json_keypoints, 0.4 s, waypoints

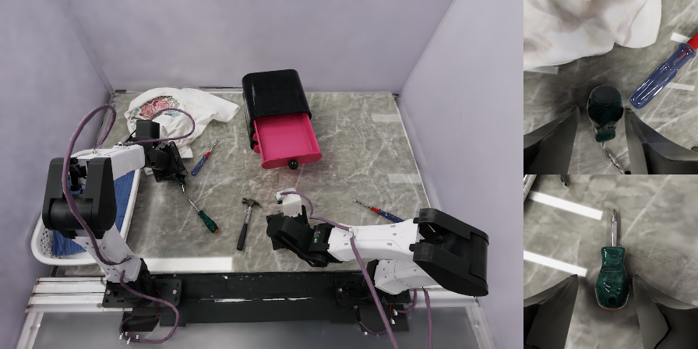R 169 -79 29, 66 21 -72, 30 -95 -1, 61. L 365 260 27, 42 -17 -89, 26 -92 30, 49. Camera -123 9 860, 50 -2 -86, -2 -100 2
{"right": {"points": [89.5, -104.7, 115.2, 156.9, -40.5, 29.4, 181.2, -117.4, 28.9]}, "left": {"points": [314.4, 281.1, 133.3, 374.0, 228.6, 37.0, 356.0, 291.6, 16.1]}}

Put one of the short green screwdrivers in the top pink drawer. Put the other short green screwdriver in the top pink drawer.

{"right": {"points": [88.6, -108.9, 106.2, 156.6, -46.8, 19.1, 180.2, -124.5, 20.0]}, "left": {"points": [313.5, 281.1, 131.0, 373.2, 227.9, 35.0, 355.3, 292.0, 13.7]}}
